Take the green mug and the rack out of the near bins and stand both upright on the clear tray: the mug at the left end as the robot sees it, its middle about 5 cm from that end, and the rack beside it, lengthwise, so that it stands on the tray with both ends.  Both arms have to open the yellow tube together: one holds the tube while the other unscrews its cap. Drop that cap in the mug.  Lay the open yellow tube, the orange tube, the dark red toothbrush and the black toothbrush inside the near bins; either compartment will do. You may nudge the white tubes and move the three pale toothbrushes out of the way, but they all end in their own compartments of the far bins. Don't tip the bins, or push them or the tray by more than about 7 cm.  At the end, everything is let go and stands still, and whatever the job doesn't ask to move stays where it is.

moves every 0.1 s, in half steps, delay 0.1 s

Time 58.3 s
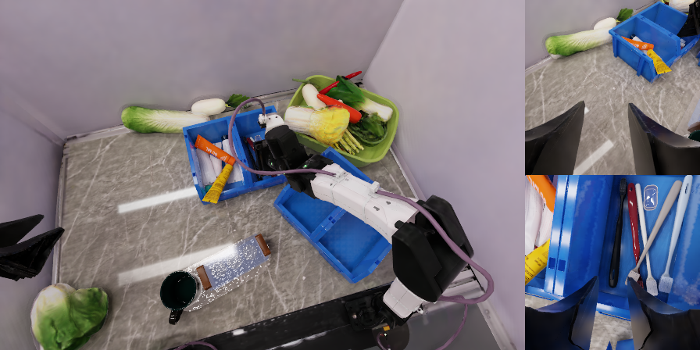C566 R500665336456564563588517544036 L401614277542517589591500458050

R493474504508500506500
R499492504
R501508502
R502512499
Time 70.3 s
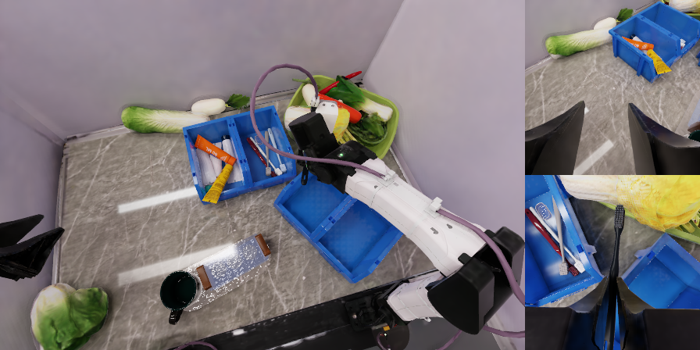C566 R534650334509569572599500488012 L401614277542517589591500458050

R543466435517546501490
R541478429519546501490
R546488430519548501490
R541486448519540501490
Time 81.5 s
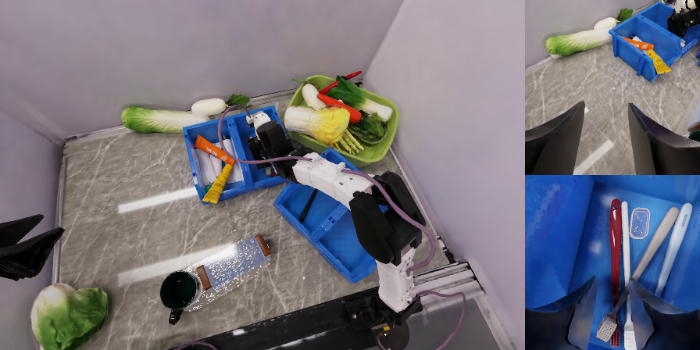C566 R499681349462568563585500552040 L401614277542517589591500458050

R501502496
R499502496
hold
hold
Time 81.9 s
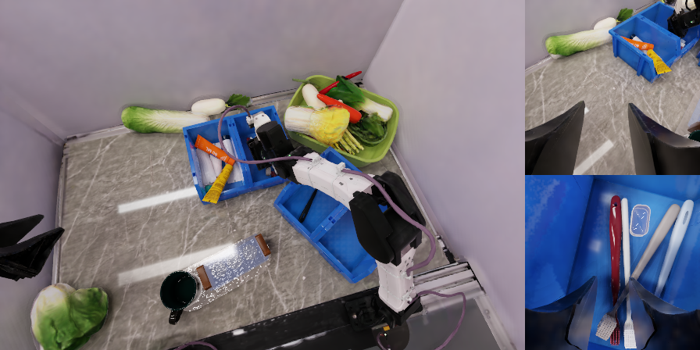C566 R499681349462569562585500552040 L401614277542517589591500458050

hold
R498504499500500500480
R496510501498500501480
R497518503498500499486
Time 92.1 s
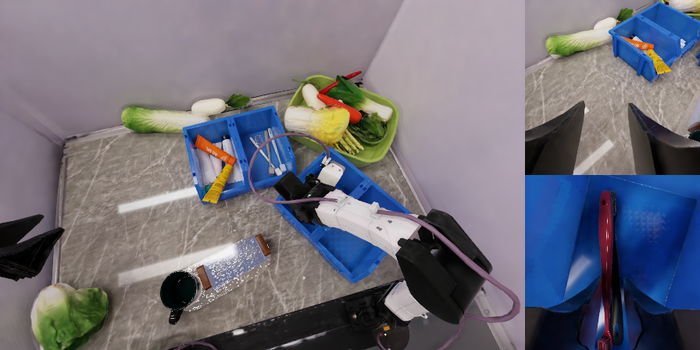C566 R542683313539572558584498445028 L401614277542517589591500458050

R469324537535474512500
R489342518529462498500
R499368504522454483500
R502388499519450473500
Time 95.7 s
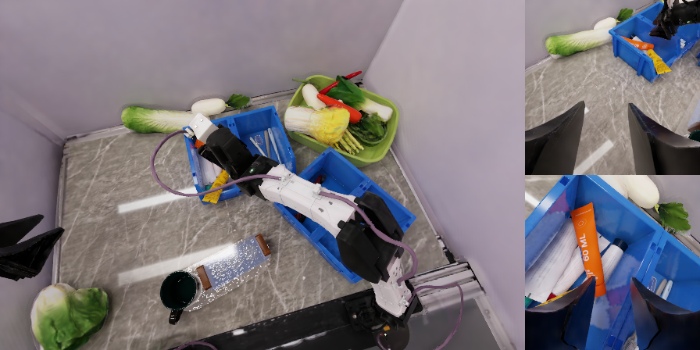C566 R470657344452547574565462566043 L401614277542517589591500458050

R440484510512480507500
R444482509512482507500
R445484506512482507500
R449488505511482507500
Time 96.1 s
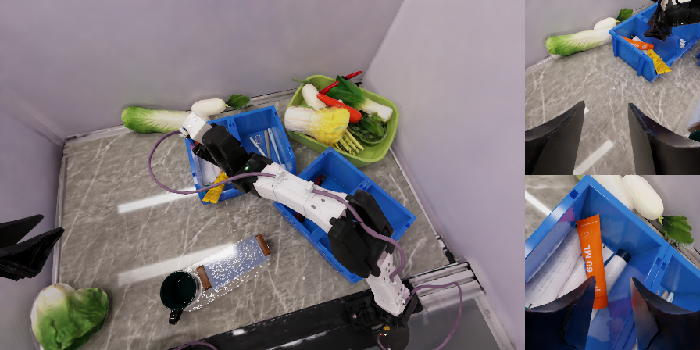C566 R466657346449546573562460568043 L401614277542517589591500458050

R449492505510482505500
R454490501510484505500
R461486501510488505500
R466484498508490506500
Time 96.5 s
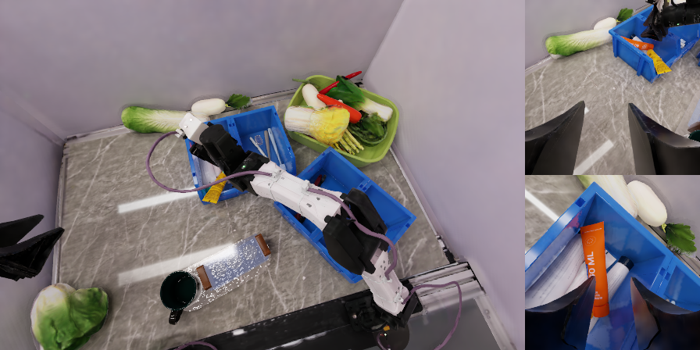C566 R463658347447546571559459570043 L401614277542517589591500458050

R468484497509490508500
R468486497508490506500
R470488497508490506500
R470488499508492506500
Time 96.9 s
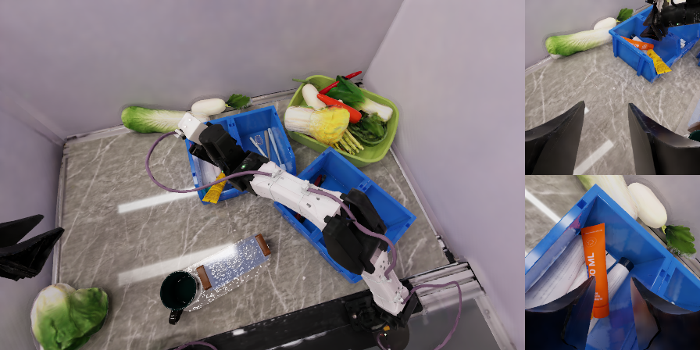C566 R462658347446545571558459570043 L401614277542517589591500458050

R477486501506494506500
R487486504506496506500
R495486506504498505500
R502490506
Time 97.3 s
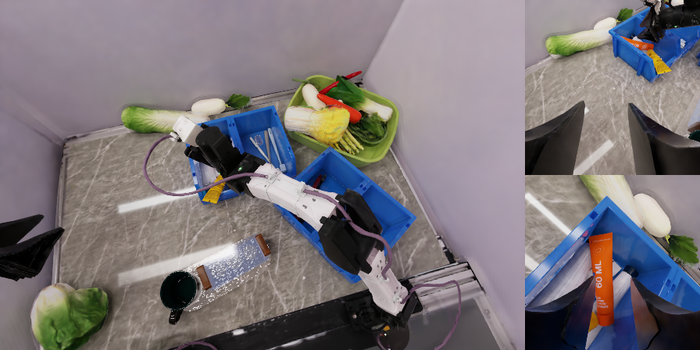C566 R459656347442542570556458571043 L401614277542517589591500458050

R506496505
R507500502
R507500502
R507500504
R507500502
R504500501
hold
R500528513492496500508
R497554526486490502508
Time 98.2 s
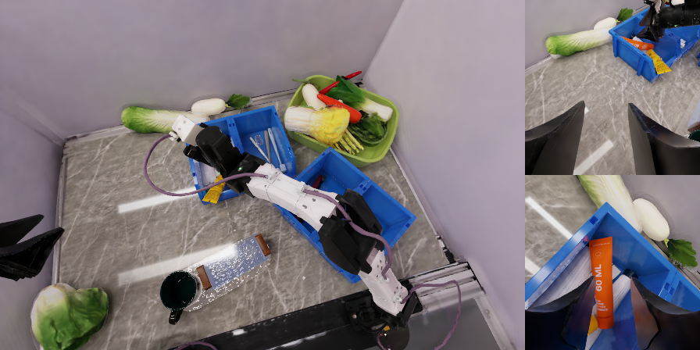C566 R458656347441541570556458572045 L401614277542517589591500458050

R496572535482488503505
R496588537482492501500
R495586526485496498500
R490564514489496499500
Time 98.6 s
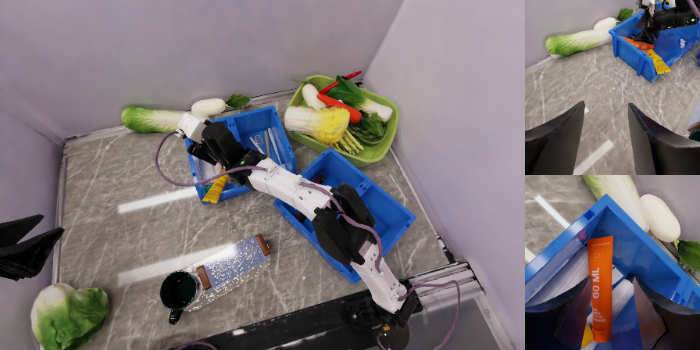C566 R458664352439544565554463576051 L401614277542517589591500458050

R485544507492498500500
R486530508494498500500
R487528506
R493530504493500498500
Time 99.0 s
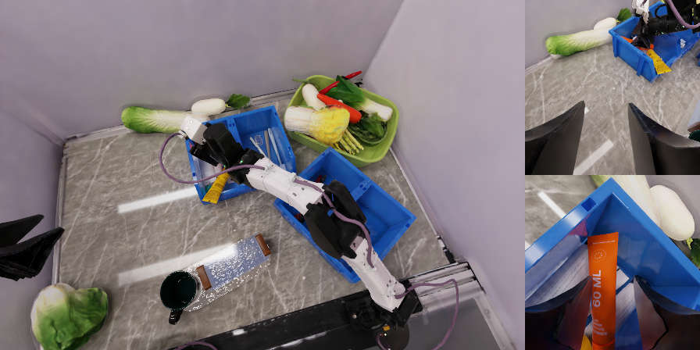C566 R457670354438545564553464577051 L401614277542517589591500458050

R496538501493500496500
R496540501493500496500
R496540501493500496500
R498538501493500496500
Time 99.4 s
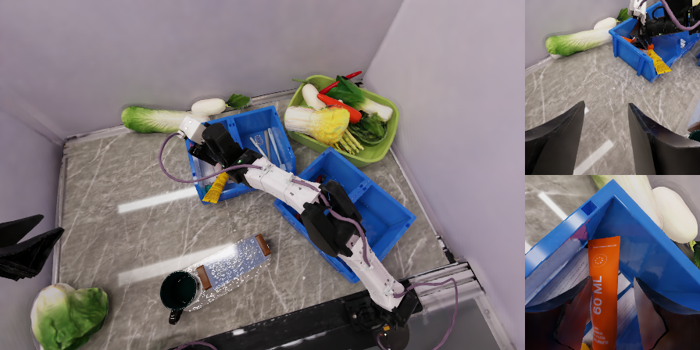C566 R456672354438546563552464577051 L401614277542517589591500458050

R498536501493500496500
R500534500493500496500
R502532499493502496500
R504530499493502496500
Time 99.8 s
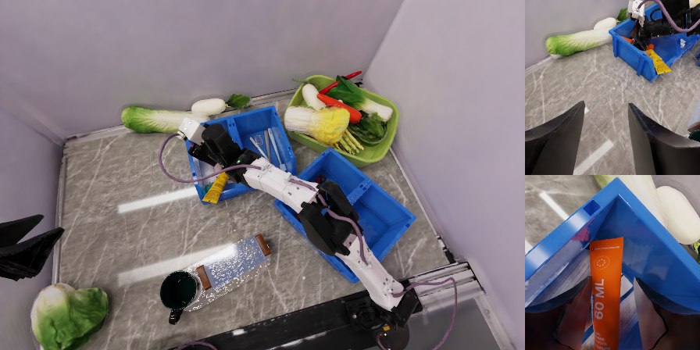C566 R455674355437546563552465578051 L401614277542517589591500458050

R504526499493502498500
R504524499495502497500
R504522499495502497500
R504520499495502497500
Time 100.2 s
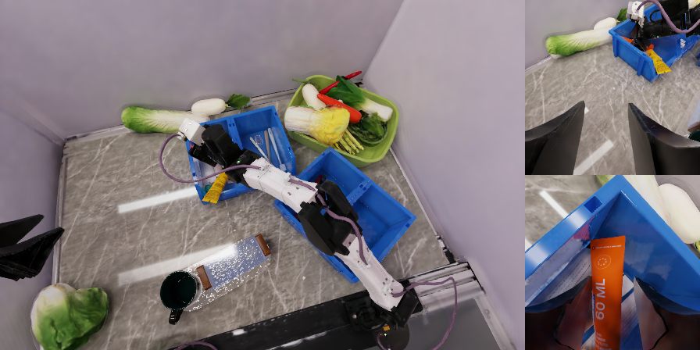C566 R455675355438547563552465578051 L401614277542517589591500458050

R504516499
R504516499
R504514499
R504514499
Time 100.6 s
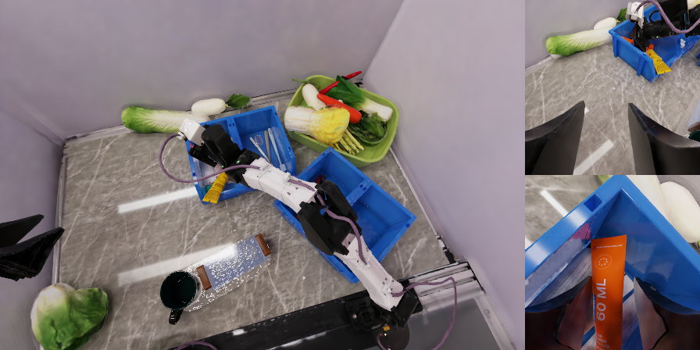C566 R455675355438547562552465578051 L401614277542517589591500458050

R504514499
R503514497
R503512497
R503512497
R503512497
R503512497
R503512497
R503512497
R503512497
R503510497
R501510498
R501510498
R501510498
R501510498
R501510498498500499460
R501510498498500499460
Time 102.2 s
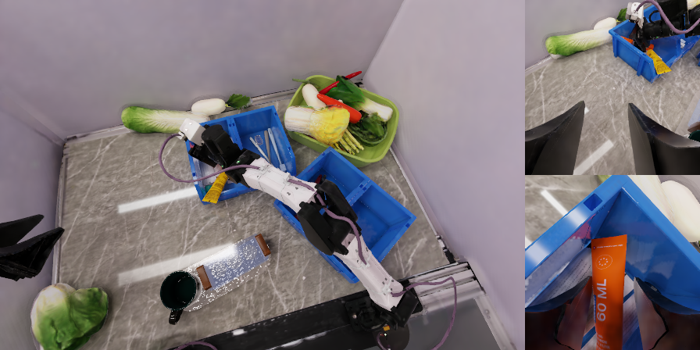C566 R455676354438548562552466578045 L401614277542517589591500458050

R504506501499500498461
R508500506501502498470
R508500506501502498470
R508500506501502498470
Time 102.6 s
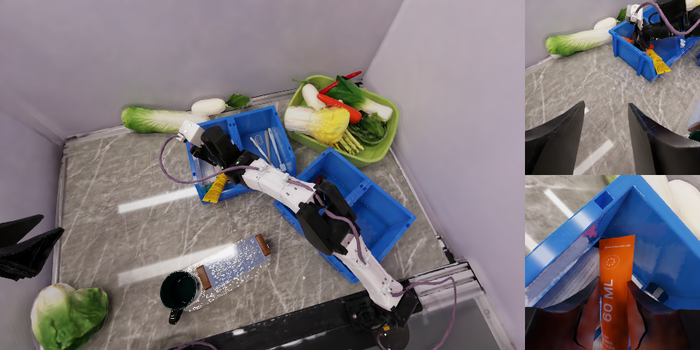C566 R454677354437548561551467579031 L401614277542517589591500458050

R503464510505502503490
R498428513511502507490
R492380509514502512490
R487334506517500516490
R487336506517500516490
R488340508518500518490
R486346508521500521490
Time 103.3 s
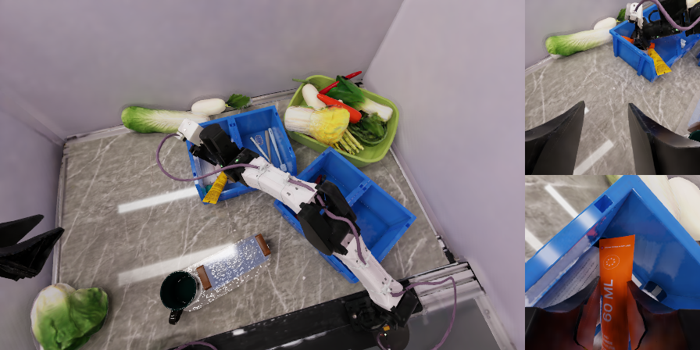C566 R455676353438551560551468580031 L401614277542517589591500458050

R484348509522500523490
R484348509522500523490
R483348512522500523490
R483350512522500523490
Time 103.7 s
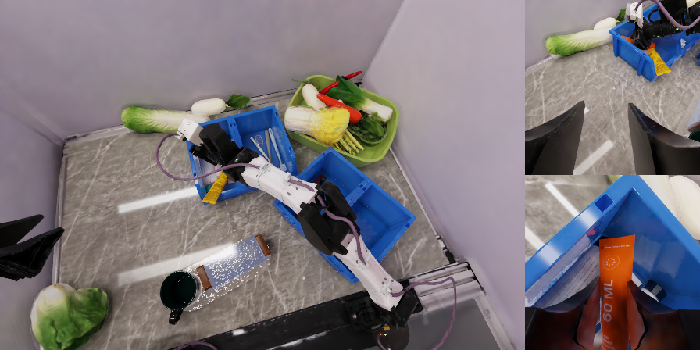C566 R455675353438552560550468580031 L401614277542517589591500458050

R485354511522500523490
R488350502518500519490
R490360495515498514490
R498376488507498508490
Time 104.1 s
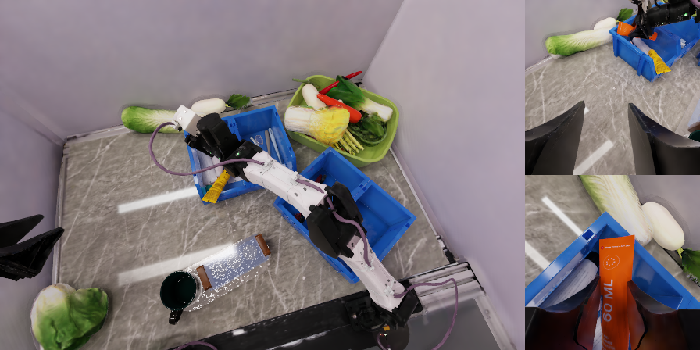C566 R454654355435540565555465576031 L401614277542517589591500458050

R508406479498500499490
R533450463489506493490
R553482453483514493490
R554510450481516493490
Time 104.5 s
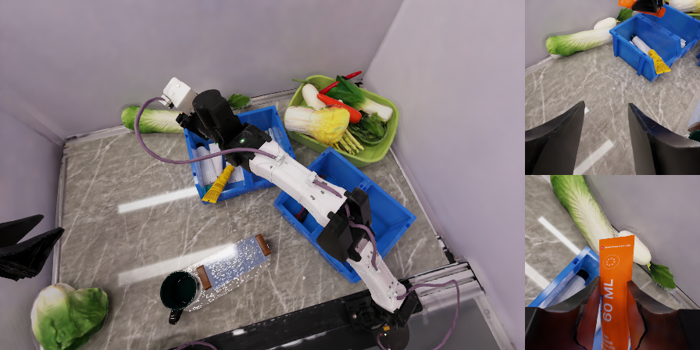C566 R456635354436536568558464573031 L401614277542517589591500458050

R558520451481522499490
R559528453484524503490
R566542449482528503490
R539538463487520504490
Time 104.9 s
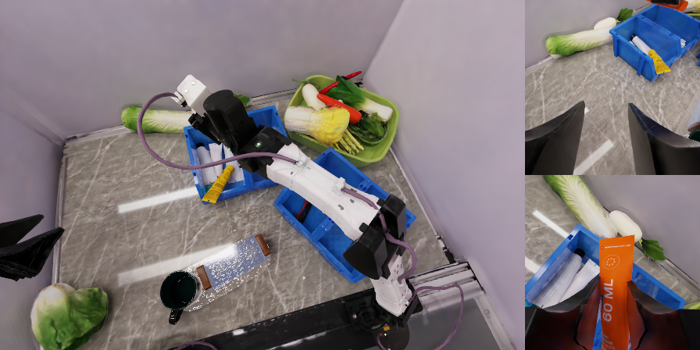C566 R471632346446542573566468568031 L401614277542517589591500458050

R538522467490522507490
R542516466490524509490
R559526455488528508490
R543528462490522507490
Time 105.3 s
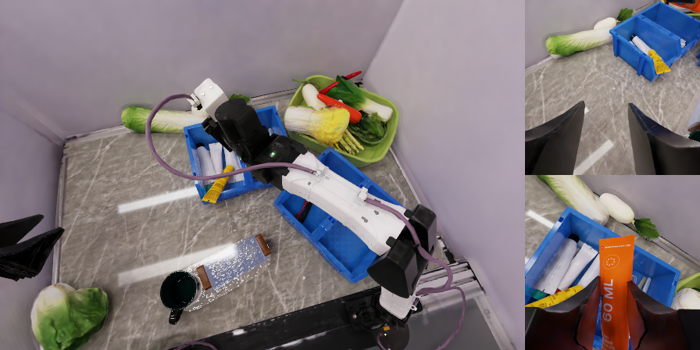C566 R478630342452542577573471561031 L401614277542517589591500458050

R543522464490524507490
R547526463488526508490
R562538456485530505490
R547546463486522502490
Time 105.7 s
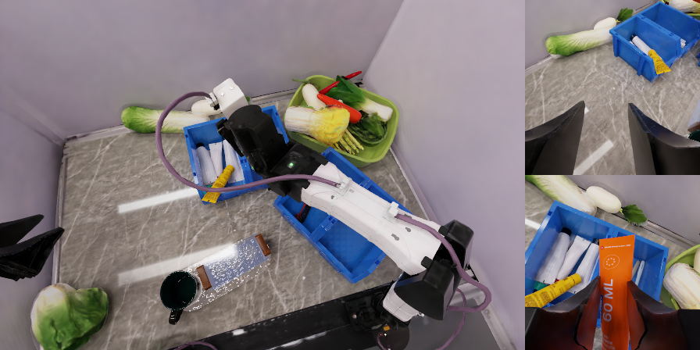C566 R488625337460540582582475552031 L401614277542517589591500458050

R551546462485524500490
R555552460484526501490
R569560452480530498490
R551562462482524497490
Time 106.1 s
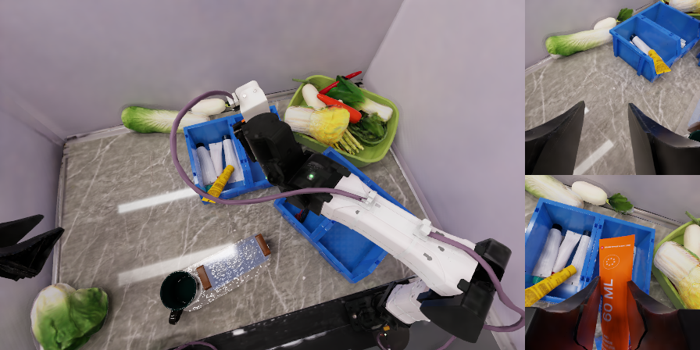C566 R498622332468540586588480542031 L401614277542517589591500458050

R553558461482524497490
R557562460482526497490
R571572451478530496490
R555570460481524493490
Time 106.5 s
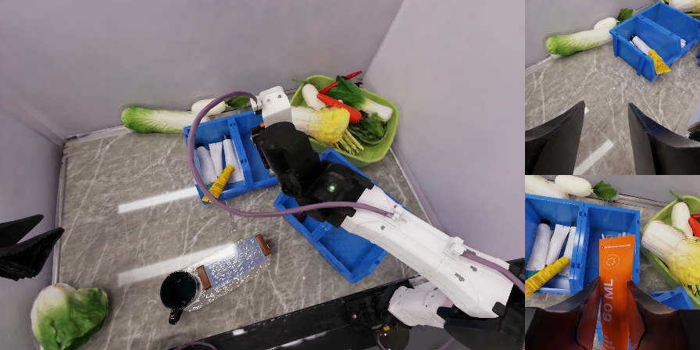C566 R507621327477541588593484532031 L401614277542517589591500458050

R557568462482526495490
R562572462482528495490
R576582456479532494490
R560576465481526493490
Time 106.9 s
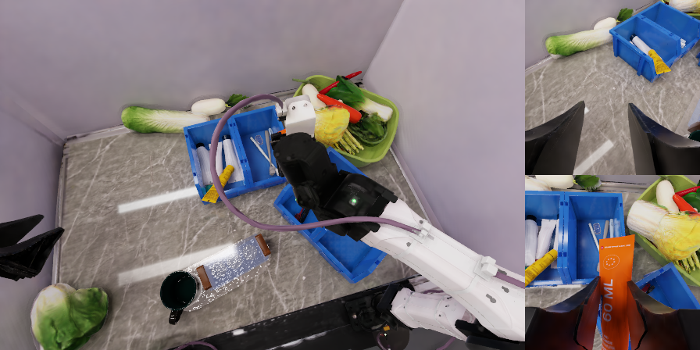C566 R517621321487544589597488521031 L401614277542517589591500458050

R564572464481528493490
R568576463481530493490
R581586457479534492490
R567582465481528491490
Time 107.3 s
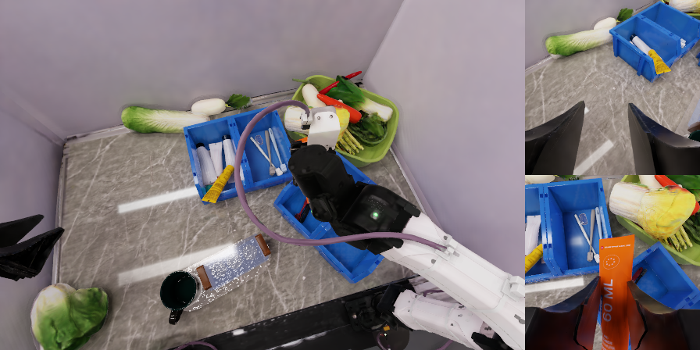C566 R528623314497547588599492508031 L401614277542517589591500458050

R569576465483530491490
R572578463483532493490
R587584457481536491490
R574578467483530491490
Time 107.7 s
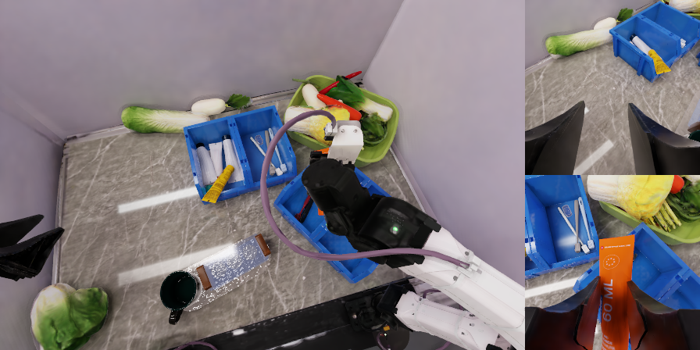C566 R537626308505549587600496497031 L401614277542517589591500458050

R576574467483532491490
R577578466483534491490
R590586458480536489490
R575580465481530487490
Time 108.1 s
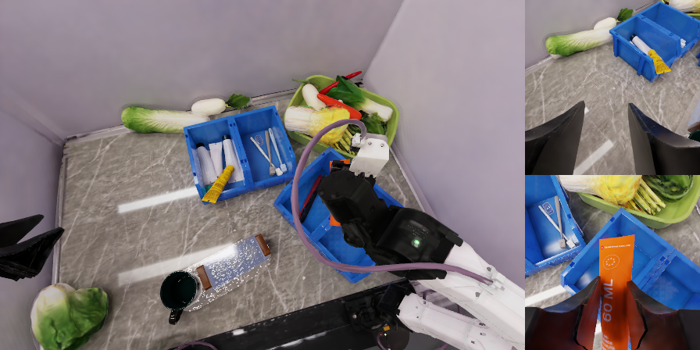C566 R546628304512551585599500486030 L401614277542517589591500458050

R579576464482532489490
R580576461482532489490
R593582455480536489490
R578574462481530487490
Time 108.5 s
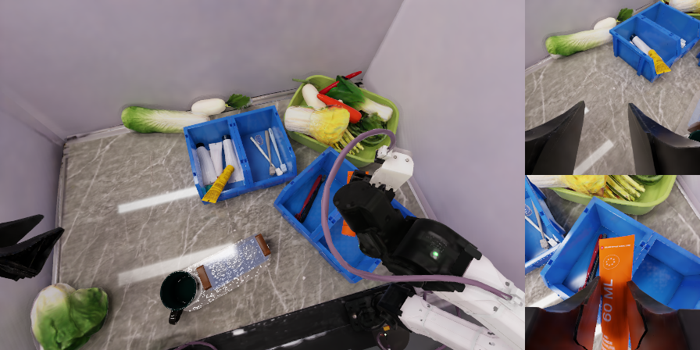C566 R556632299521553582596503474030 L401614277542517589591500458050

R576576462481532487490
R576584462479534487490
R581592459477536486490
R574606461478538488490
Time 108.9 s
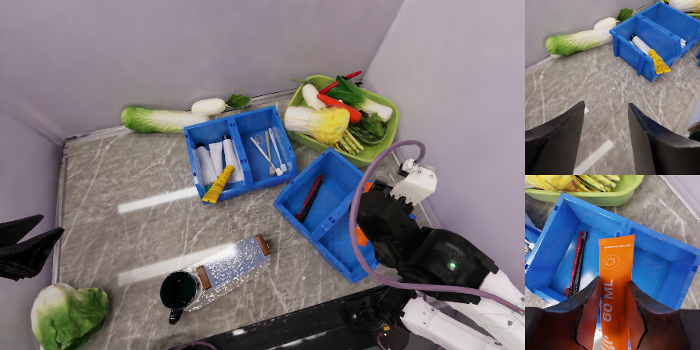C566 R566636294530556578592506461030 L401614277542517589591500458050

R559616467478536488490
R546618473479532487490
R536624481479532487490
R526626488483530491490
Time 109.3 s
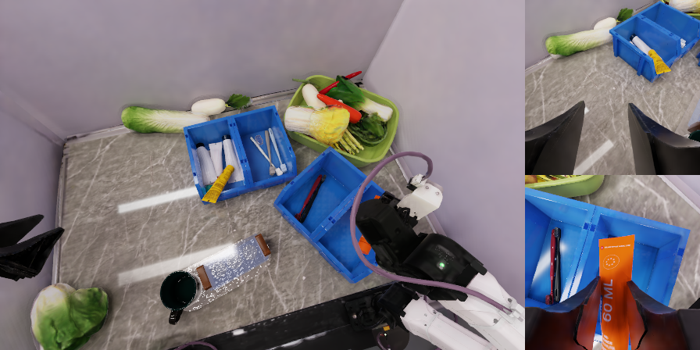C566 R573647290539560570585505448030 L401614277542517589591500458050

R519632494485530492490
R517608495487526491490
R515600495489524493490
R515592495491524492490
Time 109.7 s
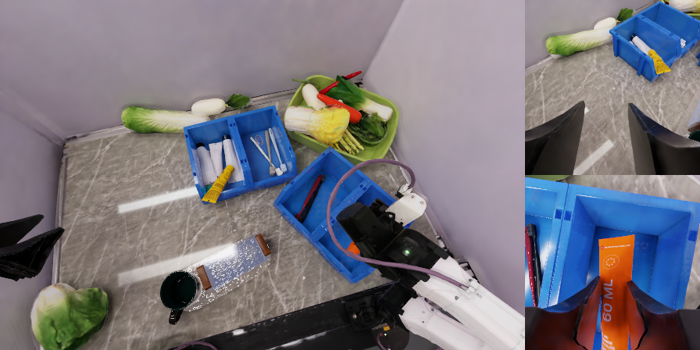C566 R574661289545563563579504439030 L401614277542517589591500458050

R520600490489524491490
R523596485486522490490
R524584484488518489490
R524568484488516489490
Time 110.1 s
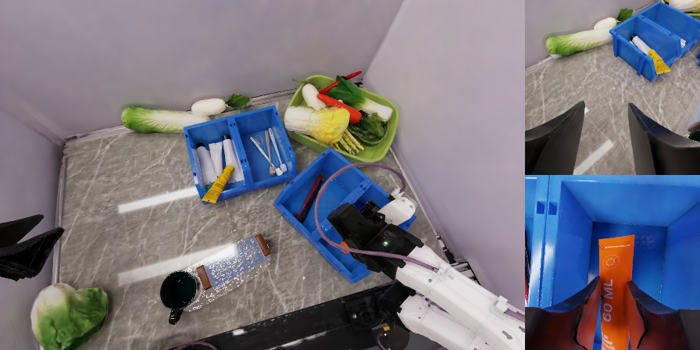C566 R573669290548565559574506433030 L401614277542517589591500458050

R526564482488512487490
R527562479487508485490
R530562474485506484490
R531562472484506482490
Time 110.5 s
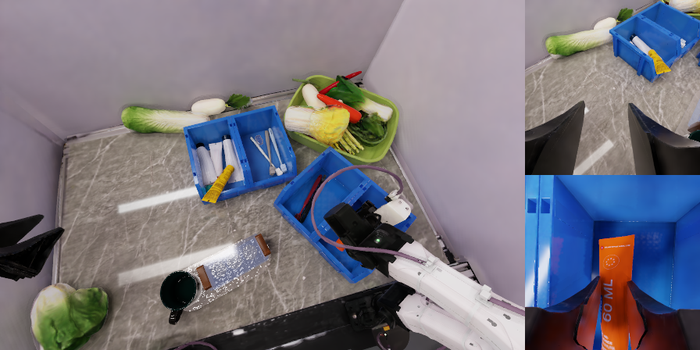C566 R572674292549565559571509431030 L401614277542517589591500458050

R532560474484506482490
R531562472484506482490
R533556471484504482490
R533550471484504482490
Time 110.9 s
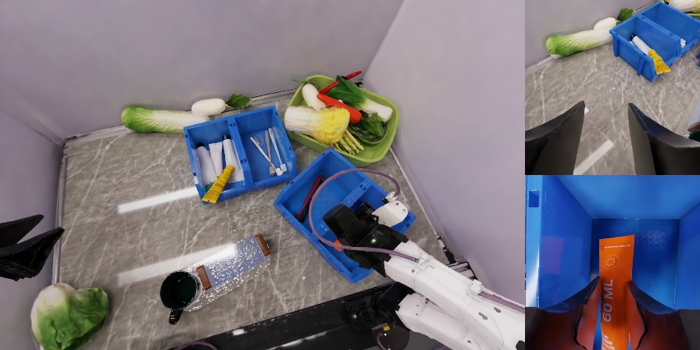C566 R572676292549565559571510430030 L401614277542517589591500458050

R533544471483504480490
R533542471482504481490
R534542469481504479490
R534540469482504481490
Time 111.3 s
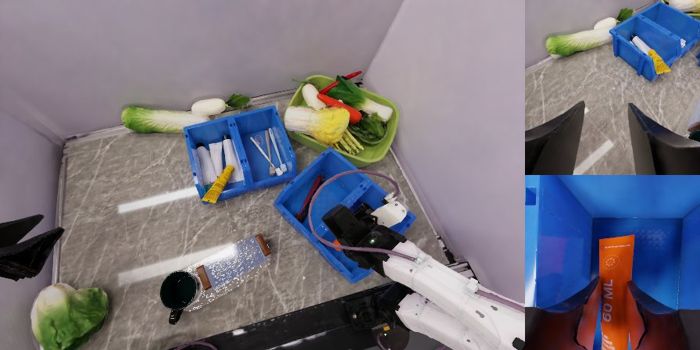C566 R572677292549565559571510430030 L401614277542517589591500458050

R533536471484504482490
R525522478490504486490
R515510489493504492490
R509502495496502495490
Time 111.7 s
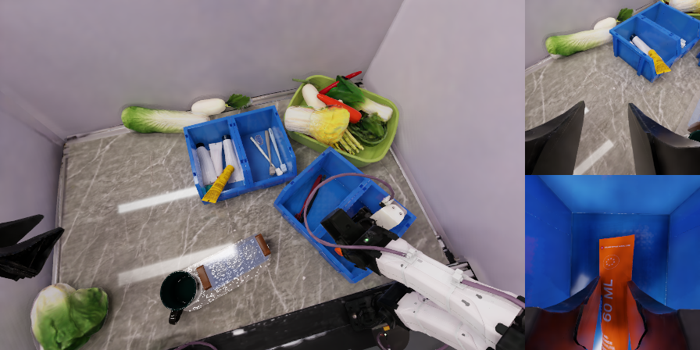C566 R576682289554565554570501429030 L401614277542517589591500458050

R505500496
hold
hold
hold
